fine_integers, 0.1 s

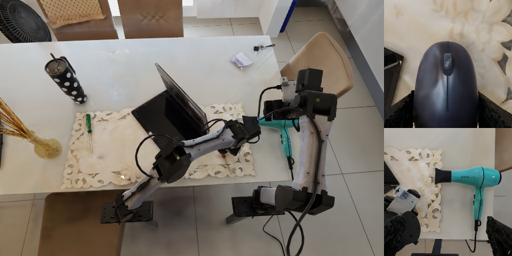R 276 -311 314, 45 0 -89, 2 -100 0, 94. L 264 -154 67, 32 4 -95, -53 -82 -21, 66. Camera -123 21 996, 45 -3 -89, -5 -100 1
27635,-31081,31365,-30570,-272,-7229,9400,26408,-15377,6716,-28430,8729,-4517,6557

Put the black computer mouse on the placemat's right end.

27631,-31077,31376,-30568,-270,-7233,9400,32983,-19003,6632,-30384,3291,-7364,6226
